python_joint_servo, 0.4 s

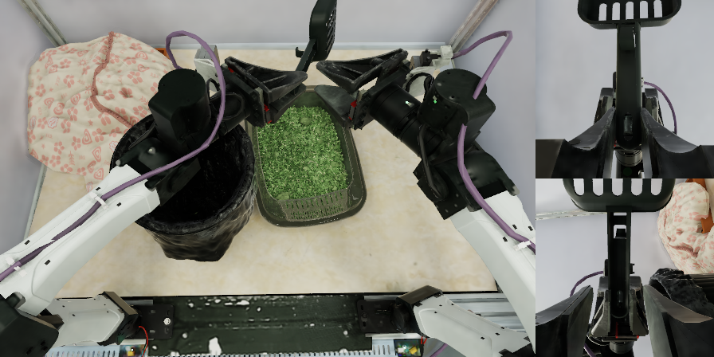R joints 20 70 67 -5 -15 87, 364 -99 370, 81 56 -15, -13 -8 -99, 47. L joints -38 88 74 12 11 -98, 360 -53 366, 66 -75 -4, 14 7 99, 21. Camera 39 3 789, 35 -2 -94, -2 -100 1
right.servo_j([0.345, 1.228, 1.174, -0.087, -0.260, 1.517])
right.gripper.move(0.047)
left.servo_j([-0.656, 1.540, 1.287, 0.214, 0.189, -1.703])
left.gripper.move(0.021)

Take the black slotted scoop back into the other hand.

right.servo_j([0.361, 1.288, 1.211, -0.068, -0.243, 1.516])
left.servo_j([-0.657, 1.541, 1.287, 0.218, 0.188, -1.705])
left.gripper.move(0.000)
